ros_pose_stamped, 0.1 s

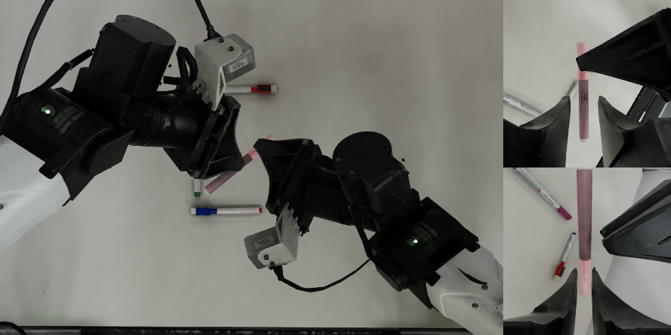R 292 -27 142, 28 83 -49, 40 36 84, 12. L 289 16 167, 12 -72 -68, -68 -56 47, 25. Camera 163 -14 736, 18 0 -98, 1 -100 0
right_pose: {position: {x: 0.2918, y: -0.0265, z: 0.1418}, orientation: {x: 0.252, y: 0.825, z: 0.505, w: 0.013}}
right_gripper: {position: 0.0117}
left_pose: {position: {x: 0.2895, y: 0.0159, z: 0.1668}, orientation: {x: 0.860, y: -0.318, z: 0.196, w: 0.347}}
left_gripper: {position: 0.0252}

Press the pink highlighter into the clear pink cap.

right_pose: {position: {x: 0.2929, y: -0.0270, z: 0.1413}, orientation: {x: 0.282, y: 0.817, z: 0.503, w: 0.002}}
right_gripper: {position: 0.0000}
left_pose: {position: {x: 0.3116, y: 0.0724, z: 0.1753}, orientation: {x: 0.893, y: -0.263, z: 0.210, w: 0.300}}
left_gripper: {position: 0.0398}
